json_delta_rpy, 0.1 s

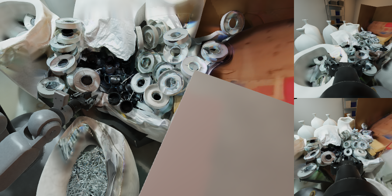R 392 -348 328, 74 22 -64, 24 -97 -5, 33. L 307 328 353, 79 -22 -58, -27 -96 -1, 101. Camera 226 -805 1119, 35 29 -89, 64 -77 0

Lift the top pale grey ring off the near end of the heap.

{"right": {"position": {"x": 23.2, "y": -9.3, "z": -12.7}, "rotation": {"roll": 0.3, "pitch": 1.2, "yaw": -0.7}}}
